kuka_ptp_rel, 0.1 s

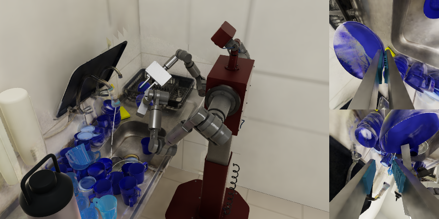R joints 147 -102 63 92 33 -89 -36, 492 -52 378, 49 67 -56, -85 25 -46, 29. L joints -125 -94 148 -103 -17 81 106, 479 12 284, 45 -54 -72, 6 82 -57, 3. Camera -155 1224 1207, 31 -77 -56, -93 -37 0

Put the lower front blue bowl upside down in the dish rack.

R: PTP_REL {A1 0.03, A2 0.49, A3 -1.61, A4 0.21, A5 0.91, A6 1.00, A7 1.47}
R: GRIP(29.7)
L: GRIP(0.0)
